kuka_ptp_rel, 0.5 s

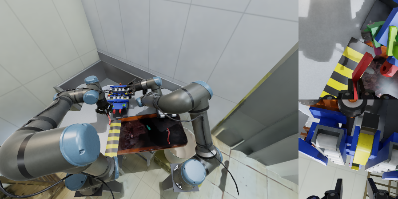R joints -61 -127 -96 6 138 135, 615 117 218, 9 90 -43, -97 -2 -24, 40. L joints -77 -89 -115 -78 86 -15, 414 241 159, -17 -12 -98, 47 -88 2, 9. Camera -92 -51 951, 63 -4 -77, -4 -100 2

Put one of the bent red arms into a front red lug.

R: GRIP(40.1)
L: PTP_REL {A1 -1.15, A2 -1.07, A3 -0.49, A4 1.69, A5 -0.11, A6 -1.00}
L: GRIP(0.2)
